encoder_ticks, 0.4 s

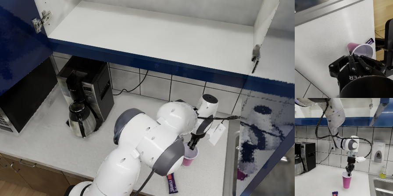R joints -39 27 13 -113 -8 131 -95, 509 -262 141, -14 6 -99, -93 32 15, 3. Camera -174 -223 1270, 63 18 -76, 28 -96 0
1604,2356,2191,759,1958,3543,966,3

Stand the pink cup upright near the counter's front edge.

1625,2234,2222,621,1966,3564,956,0
